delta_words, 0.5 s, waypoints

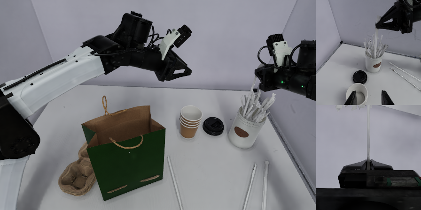R 329 325 540, -19 37 91, -97 9 -24, 4. L 90 304 514, 90 36 24, 26 0 -97, 31. Camera 676, 2 66 75, 100 -3 0

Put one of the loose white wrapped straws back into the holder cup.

R right 3 down 13 away 1 tipleft 1 close 2 L open 1
